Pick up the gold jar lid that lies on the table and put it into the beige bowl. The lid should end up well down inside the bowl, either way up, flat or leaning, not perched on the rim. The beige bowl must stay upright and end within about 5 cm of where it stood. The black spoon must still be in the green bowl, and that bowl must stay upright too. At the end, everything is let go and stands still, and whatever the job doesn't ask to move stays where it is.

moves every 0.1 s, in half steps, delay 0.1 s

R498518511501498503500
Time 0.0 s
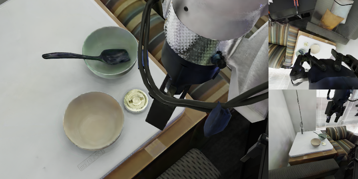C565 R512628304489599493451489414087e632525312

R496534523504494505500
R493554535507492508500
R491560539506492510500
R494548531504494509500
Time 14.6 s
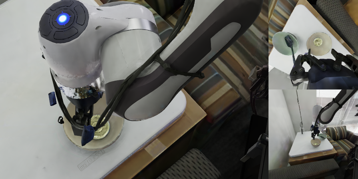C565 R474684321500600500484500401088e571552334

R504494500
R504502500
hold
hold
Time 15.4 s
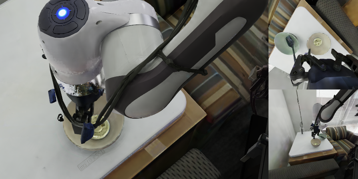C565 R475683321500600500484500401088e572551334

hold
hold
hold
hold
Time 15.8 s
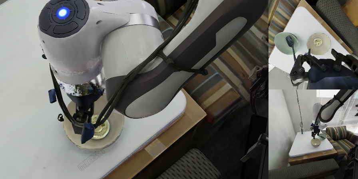C565 R475683321500600500484500401088e572551334

hold
hold
hold
hold
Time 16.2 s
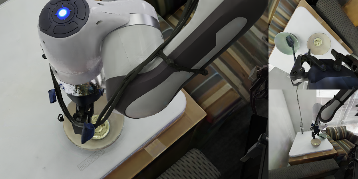C565 R475683321500600500484500401088e572551334

done
